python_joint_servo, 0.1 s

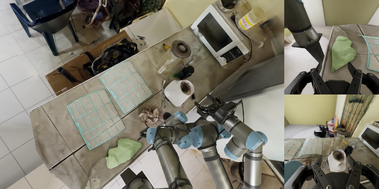R joints 68 -171 148 -120 -82 -13, 261 -224 315, 80 -17 -58, -13 -99 11, 88. L joints -128 -99 -129 -80 119 -145, 211 138 61, -10 72 -68, 99 13 -2, 88. Camera 437 327 1018, 4 -37 -93, -57 -77 28
right.servo_j([1.195, -2.990, 2.587, -2.088, -1.424, -0.231])
right.gripper.move(0.088)
left.servo_j([-2.230, -1.723, -2.247, -1.388, 2.075, -2.533])
left.gripper.move(0.088)

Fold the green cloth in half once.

left.servo_j([-2.245, -1.739, -2.248, -1.393, 2.084, -2.572])
